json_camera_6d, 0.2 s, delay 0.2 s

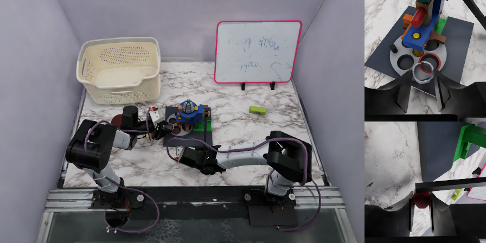R 120 127 963, -1 -18 98, 4 -98 -17, 24. L -64 24 993, 89 -17 43, 38 80 -46, 39. Camera 940, 1 -49 -87
{"right": {"position": [0.120, 0.127, 0.963], "rotation": [-0.999, -0.037, -0.015, 0.039, -0.984, -0.175], "gripper": 0.024}, "left": {"position": [-0.064, 0.024, 0.993], "rotation": [0.262, -0.570, -0.779, 0.377, 0.803, -0.461], "gripper": 0.039}}

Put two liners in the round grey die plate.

{"right": {"position": [0.122, 0.127, 0.963], "rotation": [-1.000, -0.021, 0.001, 0.020, -0.984, -0.179], "gripper": 0.000}, "left": {"position": [-0.038, 0.022, 0.987], "rotation": [0.249, -0.551, -0.796, 0.342, 0.820, -0.460], "gripper": 0.036}}
